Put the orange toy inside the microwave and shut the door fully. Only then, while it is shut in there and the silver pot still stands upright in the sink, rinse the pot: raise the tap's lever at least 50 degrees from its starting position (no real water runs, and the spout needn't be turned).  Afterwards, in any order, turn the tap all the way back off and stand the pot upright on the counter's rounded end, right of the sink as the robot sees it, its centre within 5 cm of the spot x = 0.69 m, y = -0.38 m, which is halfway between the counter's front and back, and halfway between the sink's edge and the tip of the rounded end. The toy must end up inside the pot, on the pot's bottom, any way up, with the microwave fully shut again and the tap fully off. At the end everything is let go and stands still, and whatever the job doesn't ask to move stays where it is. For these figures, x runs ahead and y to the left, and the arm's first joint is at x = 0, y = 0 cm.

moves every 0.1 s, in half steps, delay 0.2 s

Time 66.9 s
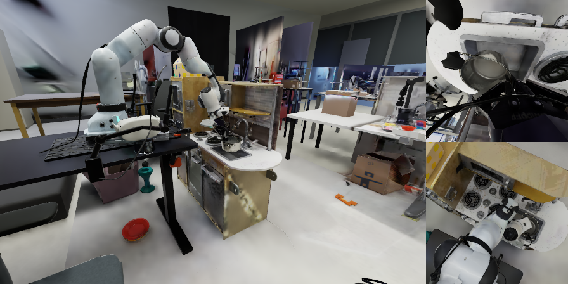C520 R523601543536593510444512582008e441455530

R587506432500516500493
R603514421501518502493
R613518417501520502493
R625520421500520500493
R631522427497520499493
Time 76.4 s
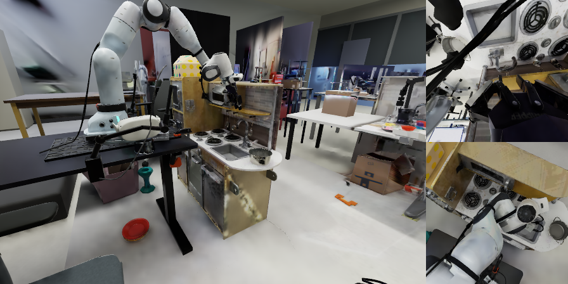C520 R541548558537591517460499592041e425428523

R372376574502492496500e390416445
R375390557501494494500e397428448
R384408542501494494500e403440451
R395428525499496496500e414450456
R411448510498498497500e428462463
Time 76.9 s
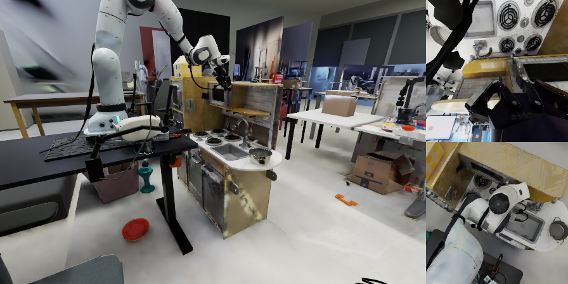C520 R525522580542588524453498588041e410414516

R430470495e445472471
R450490485e463482479
R463504479
R471510478
R472510480
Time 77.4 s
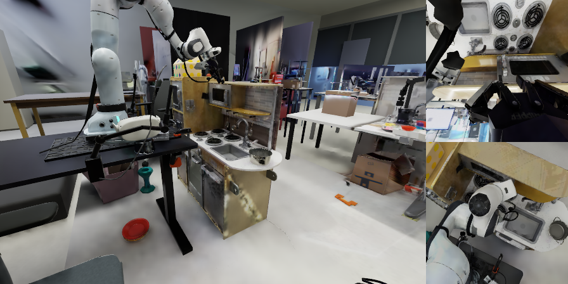C520 R515512586545586526450500587041e401409512

R472508482
R473508484
R476506485
R482502488
R490498492
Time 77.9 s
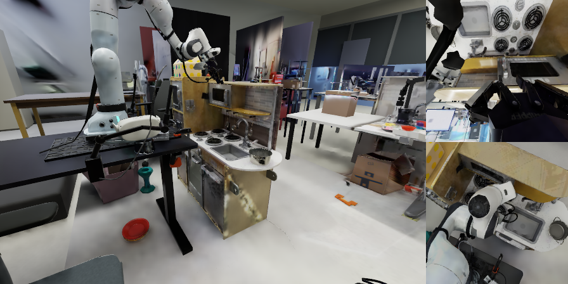C520 R514513585544586525451500587041e400408511

R495498496
hold
hold
R503502501
R504502502
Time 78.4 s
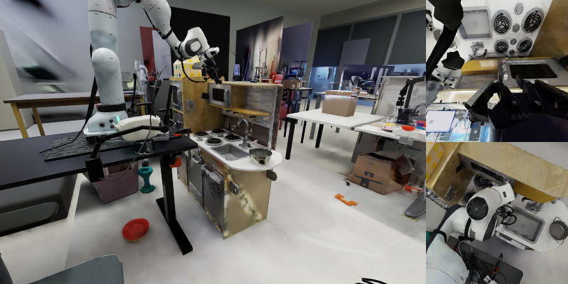C520 R511513583543587524451500587041e398408510

R504502502
R504502502
R504502502
R504502502
R504502502
R504502502
R504502502
R504502502
R504502502
R502502503
R504502502
R504500502
R504500502
R504498502
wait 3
